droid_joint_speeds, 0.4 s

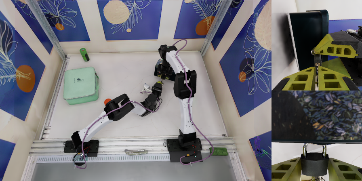R joints 11 133 123 -79 1 33, 446 -221 90, 0 -1 -100, -38 -93 1, 31. L joints -60 152 91 66 -40 -86, 403 -190 82, 94 -35 6, -6 1 100, 1. Camera -186 -37 961, 52 1 -86, -1 -100 -2

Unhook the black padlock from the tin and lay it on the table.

[0.01, -0.02, -0.02, 0.03, 0.02, 0.01, 1.00, 0.00, 0.00, 0.00, 0.00, 0.00, 0.00, 1.00]
